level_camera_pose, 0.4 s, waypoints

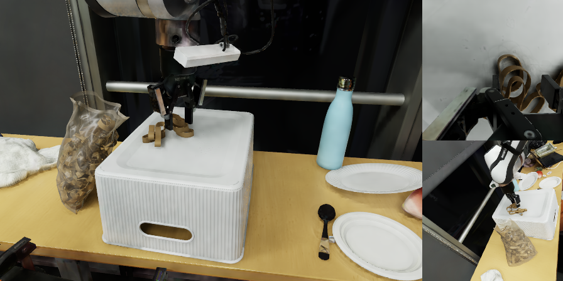R -71 258 605, -3 100 -2, -72 -4 -69, 53. Camera 443, 0 45 89, 100 -1 0
R482564401497600498428496431053

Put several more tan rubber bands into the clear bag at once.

R483570402500600499427499432052
